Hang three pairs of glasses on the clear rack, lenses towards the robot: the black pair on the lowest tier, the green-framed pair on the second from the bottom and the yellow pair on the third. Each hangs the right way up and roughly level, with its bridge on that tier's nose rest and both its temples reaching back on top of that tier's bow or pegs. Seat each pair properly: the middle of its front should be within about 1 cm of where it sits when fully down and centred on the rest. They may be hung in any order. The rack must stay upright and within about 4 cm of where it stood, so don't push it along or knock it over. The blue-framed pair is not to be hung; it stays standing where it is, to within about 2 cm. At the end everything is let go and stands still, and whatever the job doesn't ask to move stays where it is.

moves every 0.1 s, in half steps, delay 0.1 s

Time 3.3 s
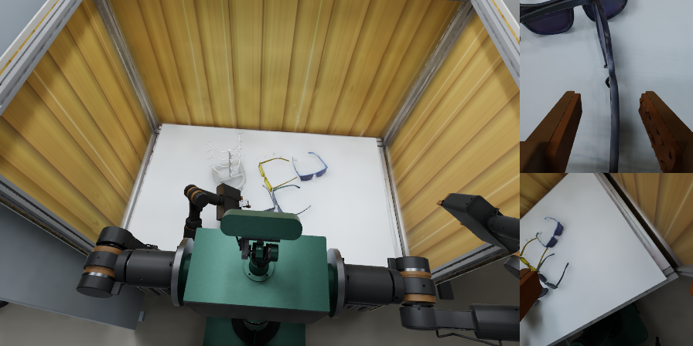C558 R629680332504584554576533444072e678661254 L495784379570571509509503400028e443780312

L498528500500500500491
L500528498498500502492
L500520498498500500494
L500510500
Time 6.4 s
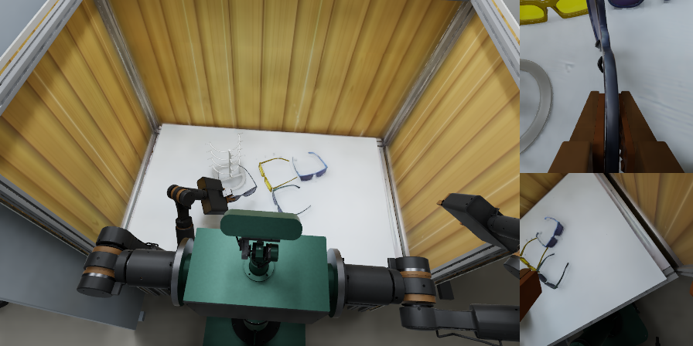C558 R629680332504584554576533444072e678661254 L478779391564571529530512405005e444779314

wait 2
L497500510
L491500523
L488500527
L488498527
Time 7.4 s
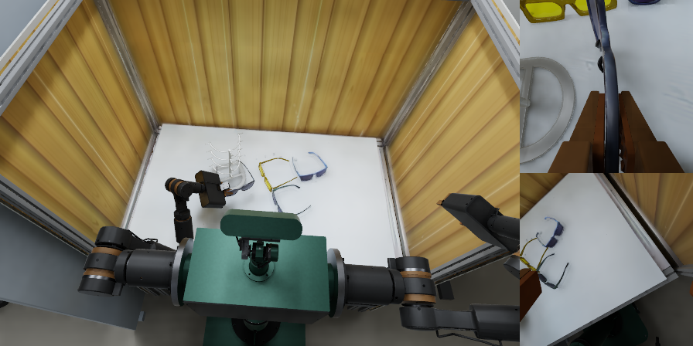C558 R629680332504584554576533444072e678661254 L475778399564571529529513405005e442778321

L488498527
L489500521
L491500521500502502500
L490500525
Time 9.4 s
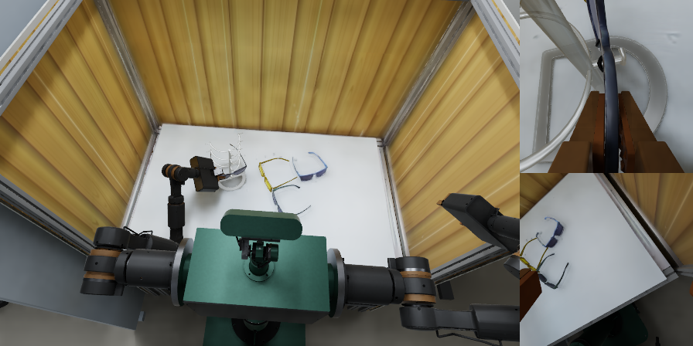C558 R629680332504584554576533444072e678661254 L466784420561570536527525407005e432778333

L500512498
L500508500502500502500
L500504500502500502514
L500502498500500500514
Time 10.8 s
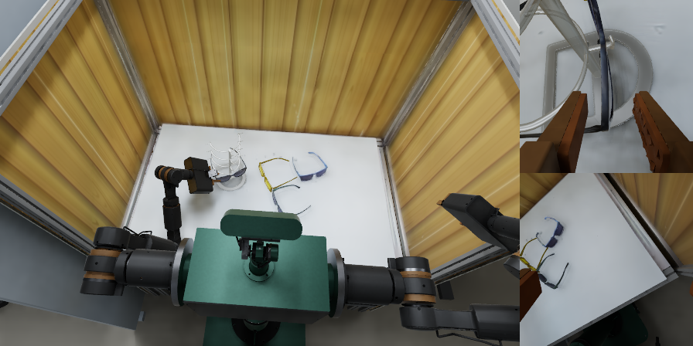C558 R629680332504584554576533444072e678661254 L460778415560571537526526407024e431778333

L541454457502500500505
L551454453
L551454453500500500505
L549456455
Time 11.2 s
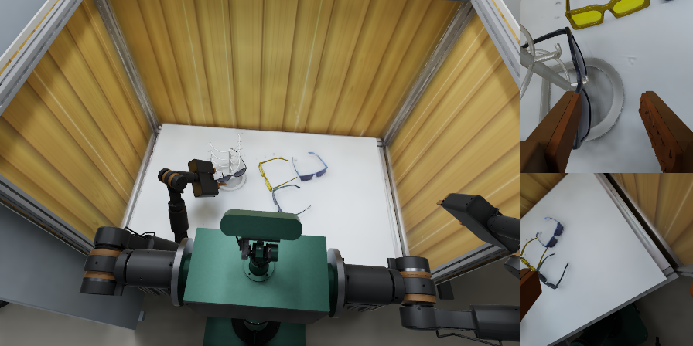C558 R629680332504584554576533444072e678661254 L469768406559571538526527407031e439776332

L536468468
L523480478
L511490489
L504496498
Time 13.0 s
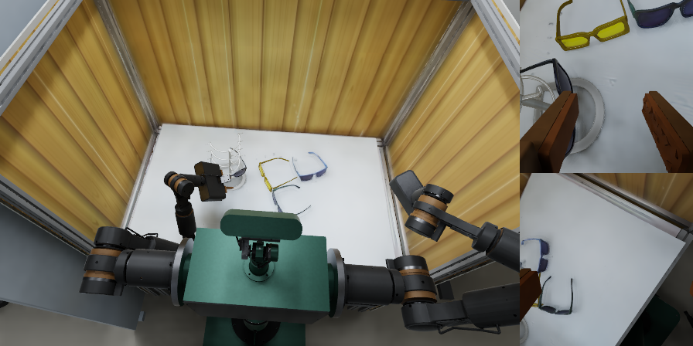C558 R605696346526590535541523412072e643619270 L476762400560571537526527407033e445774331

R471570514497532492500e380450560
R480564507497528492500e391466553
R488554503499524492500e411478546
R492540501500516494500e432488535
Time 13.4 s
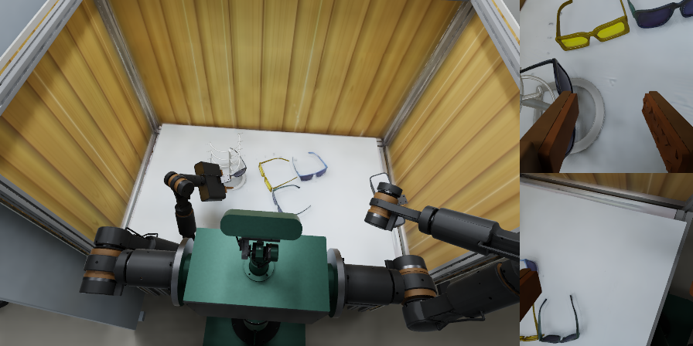C558 R599710349537589526519520404072e620609282 L476762400560571537526527407033e445774331

R496524500500508496500e459494519
R500508500e484498507
hold
hold
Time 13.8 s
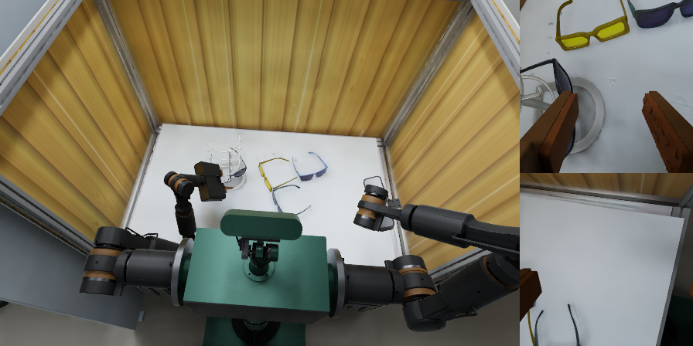C558 R598715349541588524514520403072e611607286 L476762400560571537526527407033e445774331

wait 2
R494506504500504504500e497500510
R477522516501512510500e480498533
R454542533501522516500e458498561
R433562549502532524500e440504588
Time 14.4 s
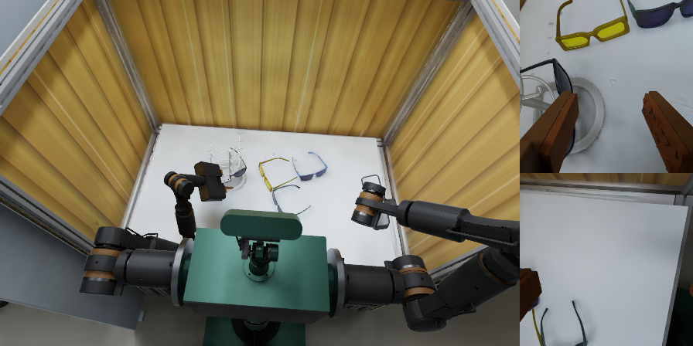C558 R594718351537590522506521402072e608607291 L476762400560571537526527407033e445774331

R418580560502540528500e427514607
R406596566502546530500e416528620
R392612571504550532500e406544626
R384622570504552532500e402562623
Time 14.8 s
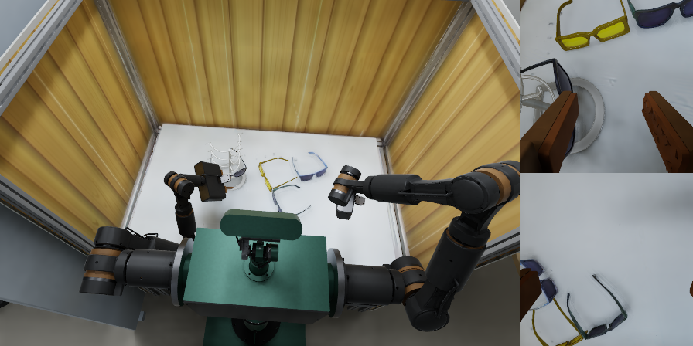C558 R575737365520597515469521407072e592612314 L476762400560571537526527407033e445774331

R378628564504552532500e401576613
R379626554504548532500e406584596
R378618540502542530500e415586580
R390604527500538528500e426582561
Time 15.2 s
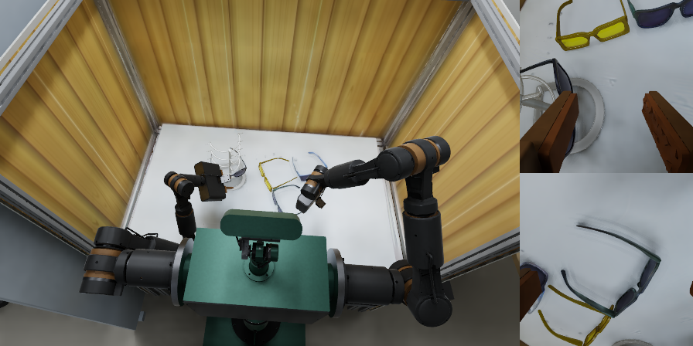C558 R548763379500599514431511428072e572627336 L476762400560571537526527407033e445774331

R403586516502530524500e439572542
R428562507501522516500e456554527
R456536499499512510500e473532514
R484514499e490512505
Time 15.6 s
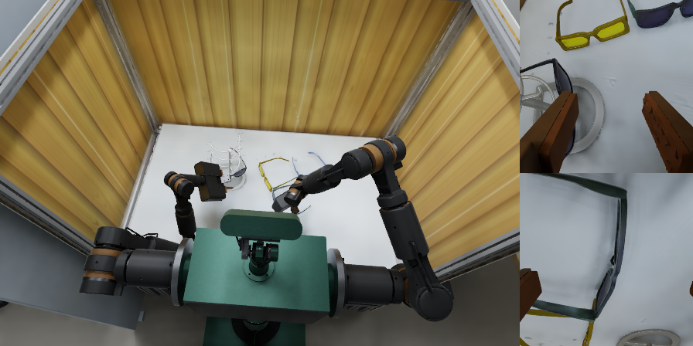C558 R529779383487598516416498445072e560640345 L476762400560571537526527407033e445774331

hold
hold
hold
hold
R500512500500500500476
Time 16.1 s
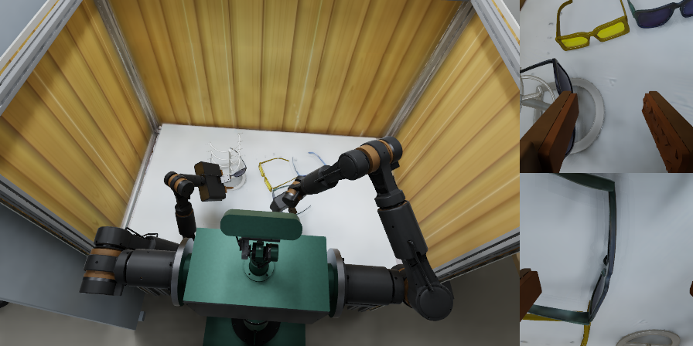C558 R528780383487598516416497446072e559642346 L476762400560571537526527407033e445774331

R500524498500500500476
R500528498500500500484
R500518498500500500495
R502518498500500500474
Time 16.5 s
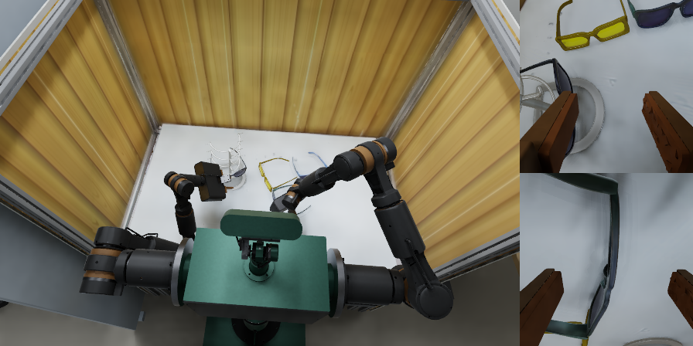C558 R528784383486598517416498446050e557645347 L476762400560571537526527407033e445774331

R500524500500500500474e497518512
R500524500500500500484
R502524498500498500488
R500524498500498498491
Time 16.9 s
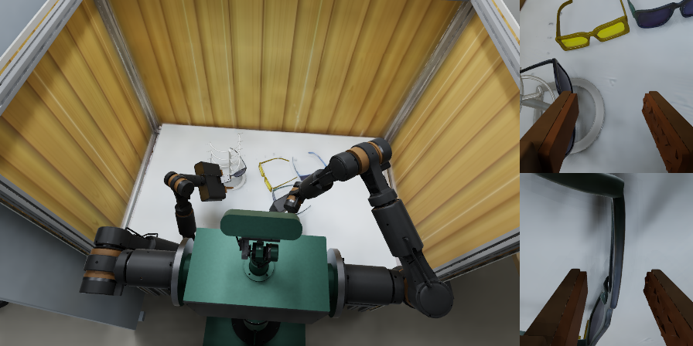C558 R528789383486598517416497446024e556648349 L476762400560571537526527407033e445774331

R500518498498500500494
R500510498
R502504500500500500488
R500502500500500500489
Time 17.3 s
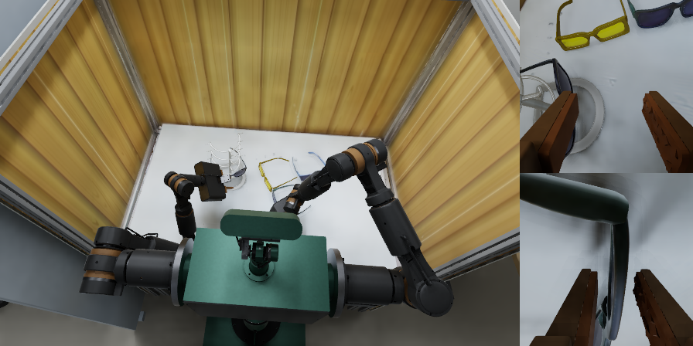C558 R528792383486598516416497446013e555651350 L476762400560571537526527407033e445774331

hold
hold
hold
hold
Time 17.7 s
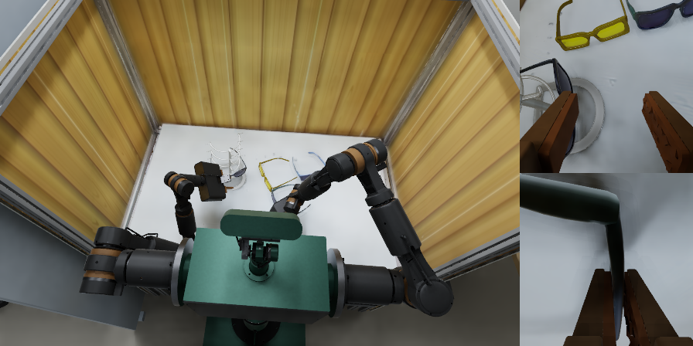C558 R528792383486598516416497446004e555650350 L476762400560571537526527407033e445774331

R494476498502490498500
R490454499502482498500
R484460499504474498500
R478474497504468498500
R476480494504466498500
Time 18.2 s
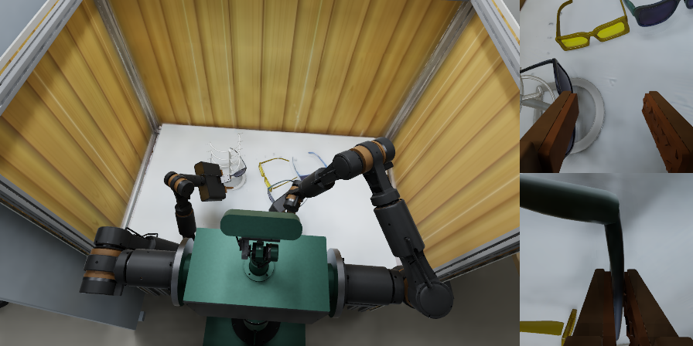C558 R525785382485598516426500433004e558646349 L476762400560571537526527407033e445774331

R478482495504466500500
R478482495504464498500
R478480495504464498500
R478480495504466498500
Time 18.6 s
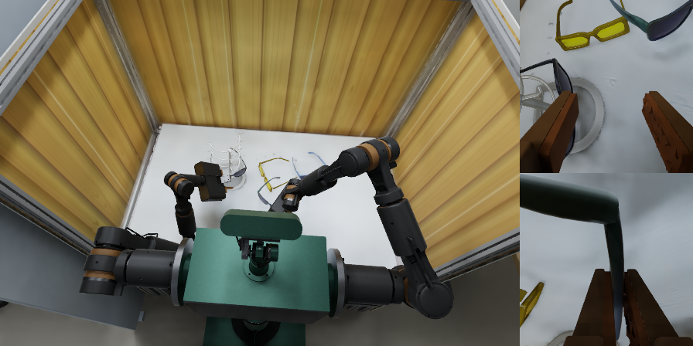C558 R520781381483597515447504415004e561644349 L476762400560571537526527407033e445774331

R478482495504466498500
R476482496504466498500
R478482495504466498500
R478482495504464498500
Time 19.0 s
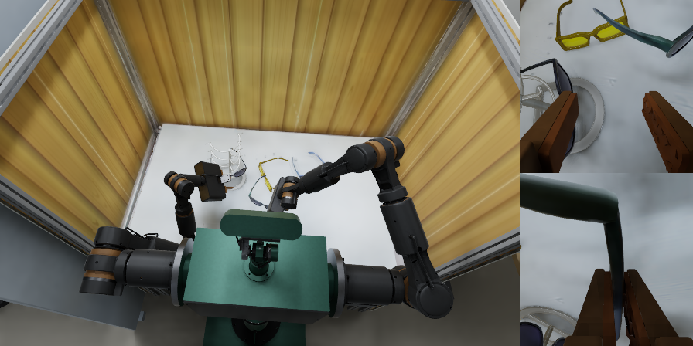C558 R516777380482597513472507404004e565643351 L476762400560571537526527407033e445774331

R478482495504464498500
R478482495502468498500
R478484495502470498500
R484488497502478500500
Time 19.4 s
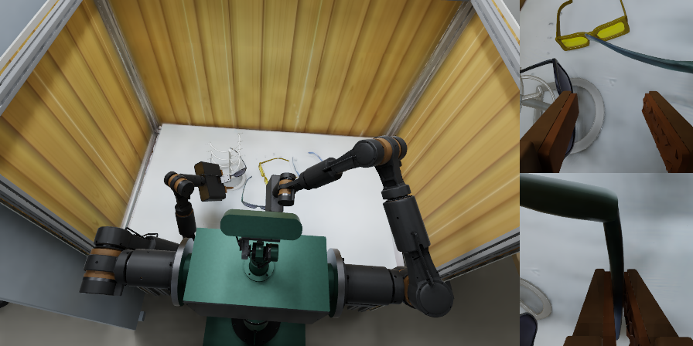C558 R511773379481598510499510401004e569644354 L476762400560571537526527407033e445774331

R492492497502486500500
R496496498502492500500
hold
hold
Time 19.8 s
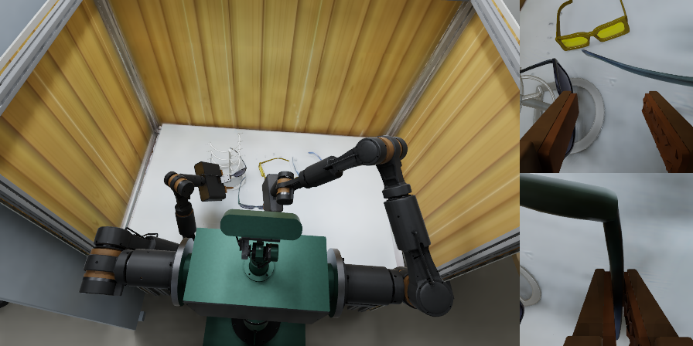C558 R509772378480597510508512401004e571644355 L476762400560571537526527407033e445774331

hold
L515502487498508498500e504498498
L547502453492528495500e512494499
L573498417484546493500e522488501
L576492401484552493500e526484502
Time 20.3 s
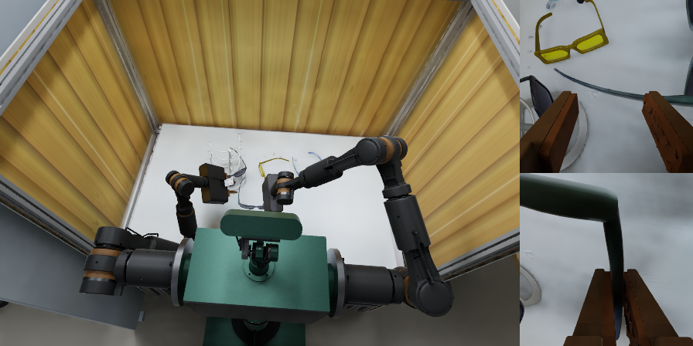C558 R509772378480597510508512401004e571644355 L483762392566571524513521403033e447773331

L560486408487550493500e524486500
L534490440492534495500e516490501
L511494479498512498500e506496500
hold
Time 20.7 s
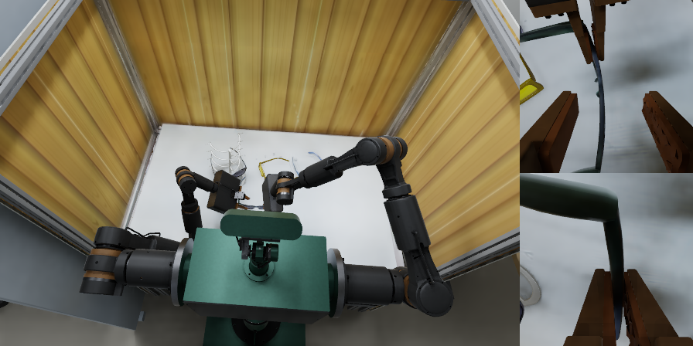C558 R509772378480597510508512401004e571644355 L493760376572569497484513402033e451771331

hold
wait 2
L501510508
L501520514
L501524514
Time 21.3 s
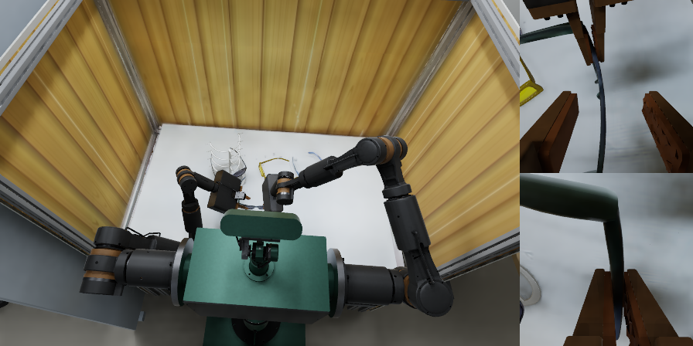C558 R509772378480597510508512401004e571644355 L493761376572569497483513402033e450771331

L499520512
L498520506500500500491
L500526502500500498491
L500528502
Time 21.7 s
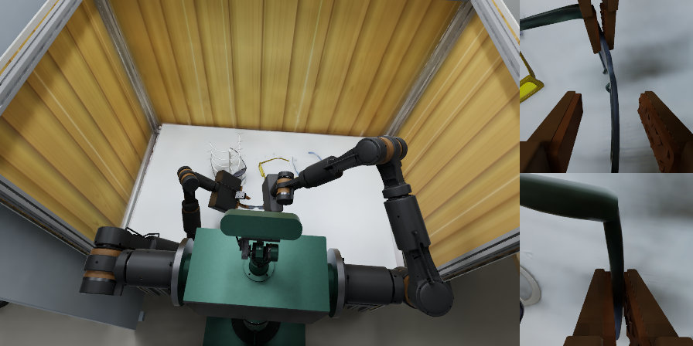C558 R509772378480597510508512401004e571644355 L494766379573569497483514402028e448773330

L498518500
L498518500500500502492
L500524500500502502492
L500520498500502500495
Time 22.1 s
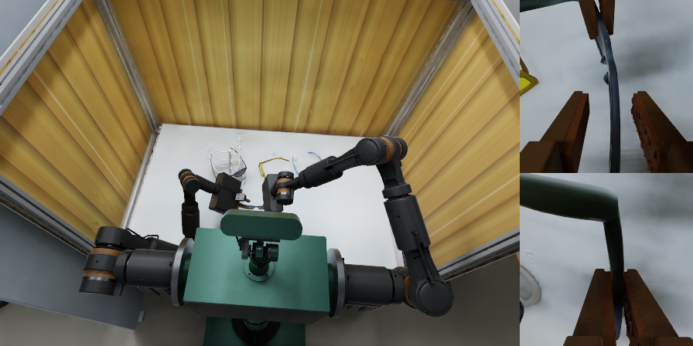C558 R509772378480597510508512401004e571644355 L494770379573569497483514402021e446775327

L500512500
L500506500500500500487
L498502498500500500488
hold
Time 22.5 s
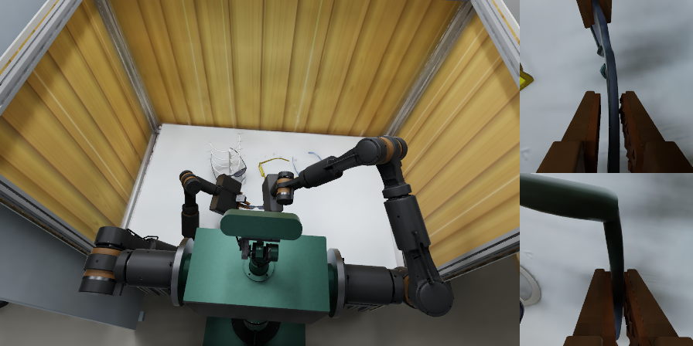C558 R509772378480598510508512401004e571644355 L494772379573569496482514403007e444776326

hold
hold
hold
R500498500500500500516
R500496500500500500516
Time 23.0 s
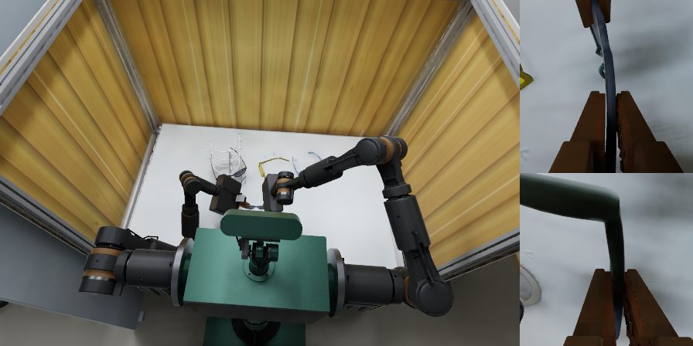C558 R509772378480597510509512401008e571644355 L494773379573568496482514402005e444776326

R502488500500500500511
R504480498
R504476498
R506474498
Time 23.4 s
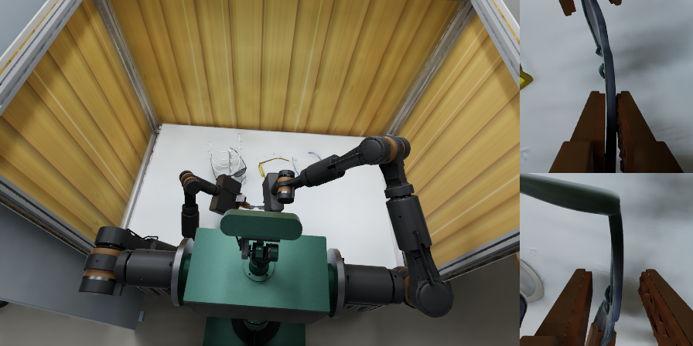C558 R510769378480597510509512401022e573642355 L494773379573569496482514403005e444776326

R506472498
R504472498
R514470495500500500506 L505490490
R526468492500500500506 L509478479
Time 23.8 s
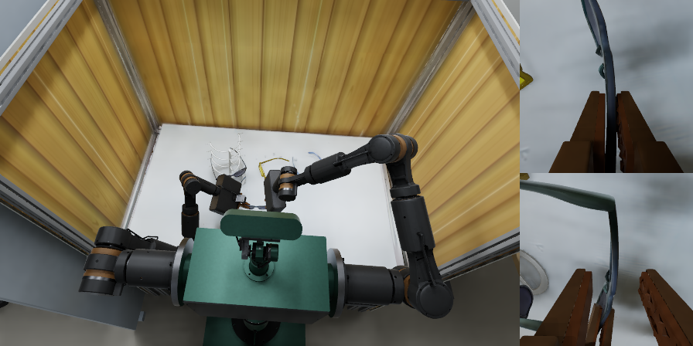C558 R511763378480597510509512401024e577638353 L493772378573569497482514403005e445776325

R536456492500500500506 L514468469
R543446489 L518462463
R536456492 L514468469
R526468494 L511476477
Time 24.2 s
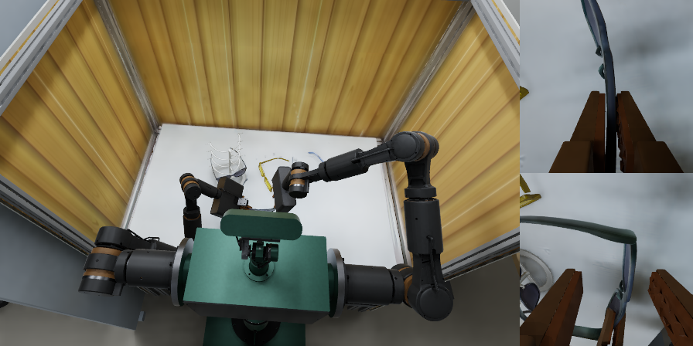C558 R519754375480598510509512401031e586632350 L496766372572569497482514403005e448774324

R512484495 L505488488
R502496500 L502496498
hold
hold
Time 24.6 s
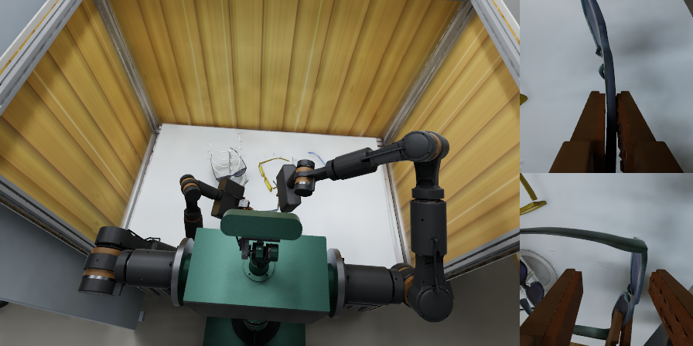C558 R521750375480597510509512401031e590630348 L497764370573569497482514403005e449774324

L471506550500472500500e480510503
L402508647506422498500e443528514
L376504657510416497500e435528516
L435500570506462500500e468514508
L485502511
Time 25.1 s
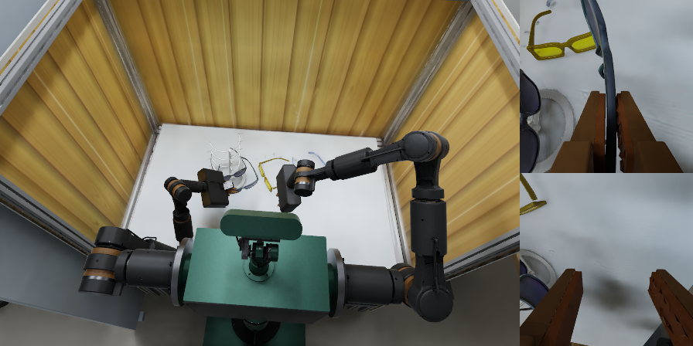C558 R521750375480597510509512401031e590630348 L480765393567567531527518405005e441778326

hold
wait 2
L497498512
L491498523
L488498525
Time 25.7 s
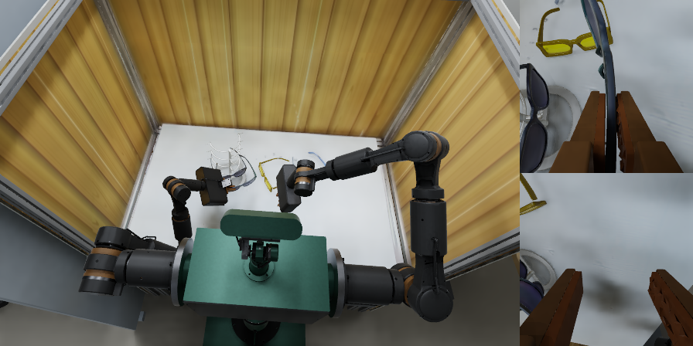C558 R521750375480597510509512401031e590630348 L479764396567567532528518406005e440778327

L488500525
L491500517
L491498517
L489498523502502502500
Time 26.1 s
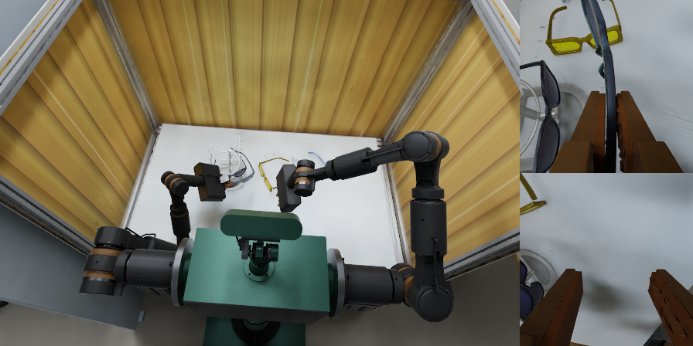C558 R521750375480597510509512401031e590630348 L477764400567567532528518406005e439777331

L490500527
L488500527
L491498517
L493498516
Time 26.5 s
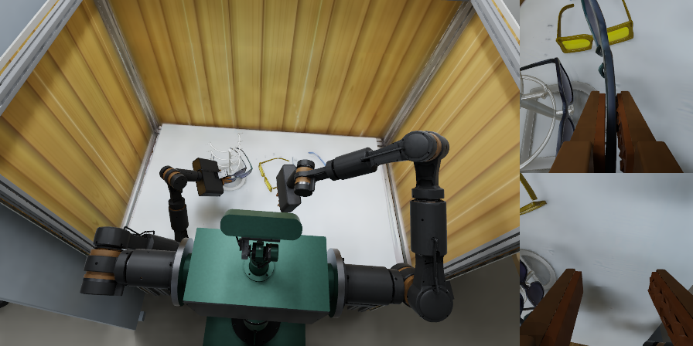C558 R521750375480597510509512401031e590630348 L474764405567567532527519406005e437776335

L491500523
L488500527
L488498527
L491498517
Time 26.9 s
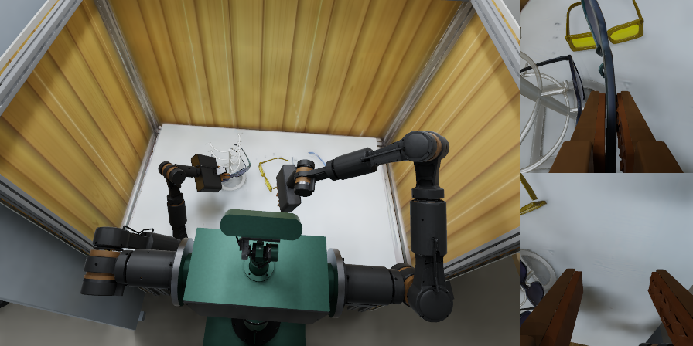C558 R521750375480597510509512401031e590630348 L472764410567567532527519405005e435775338

L491500517
L489502523
L490500525
L491498519
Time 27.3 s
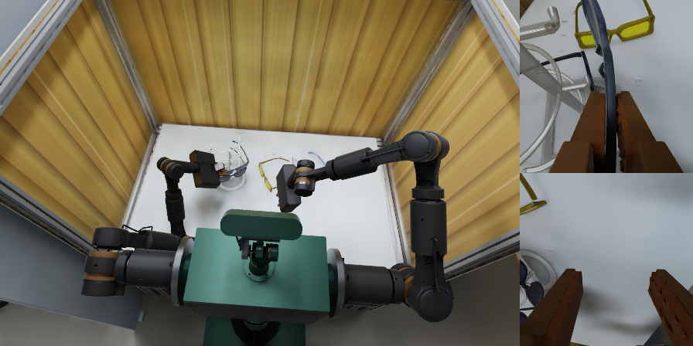C558 R521750375480597510509512401031e590630348 L470764414567567532527519405005e433774341

L491502519504500502500
L489506523506500504500
L491506515
L495510510506500504500
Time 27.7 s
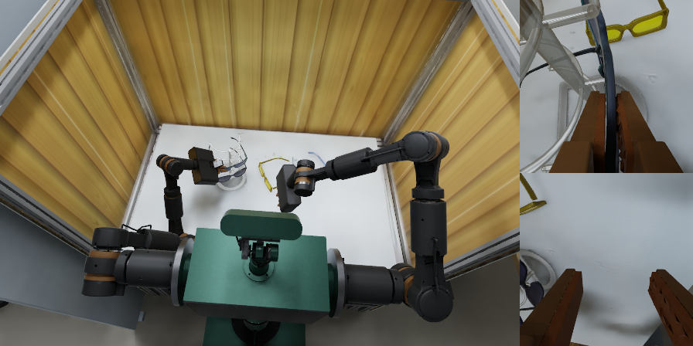C558 R521750375480597510509512401031e590630348 L469765418566567534527521406005e431774343

L497516510512502505500
L496520506513502507500
L498522502513500507500
L500520500508502503500
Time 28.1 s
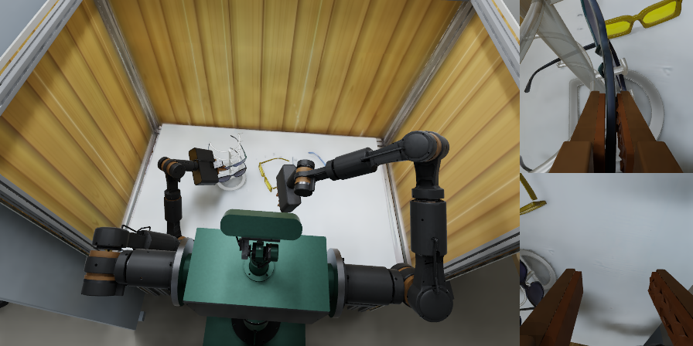C558 R521750375480597510509512401031e590630348 L468768421564566539525531408005e429776341

L498520498504502502500
L498512500
L500508498502500502500
L500504500502500502514
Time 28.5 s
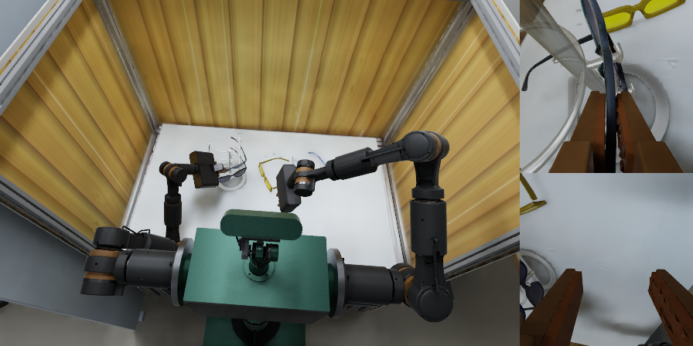C558 R521750375480597510509512401031e590630348 L468771421563566541523535409005e427778337

L500502500500500500514
L500500500500500500507
hold
hold
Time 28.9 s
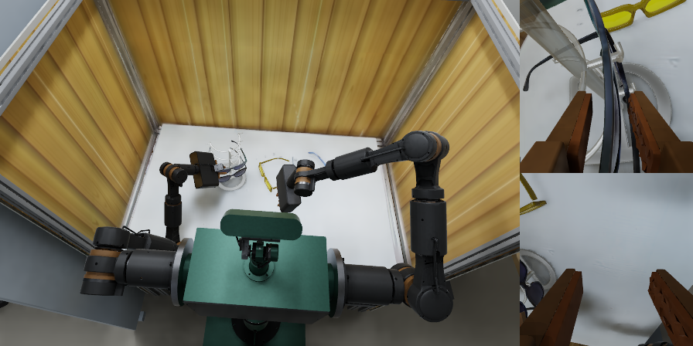C558 R521750375480597510509512401031e590630348 L468771421563566542523535409018e427778337

hold
L486486493
L473470486
L475464482500500500506
L481462479500500500506
L502458472502500500505
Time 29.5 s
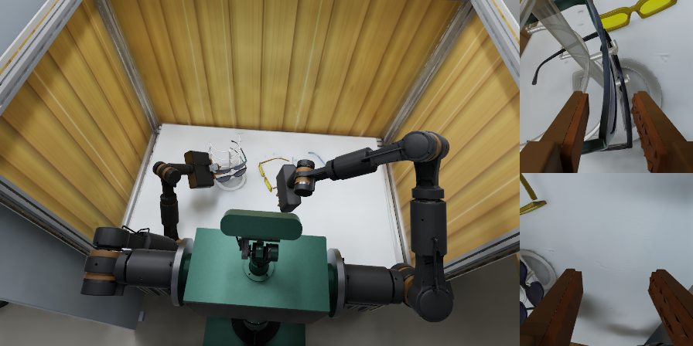C558 R521750375480597510509512401031e590630348 L463766417562566541522535409023e427777339

L524454464
L541454455500500500505
L549452451
L551454453
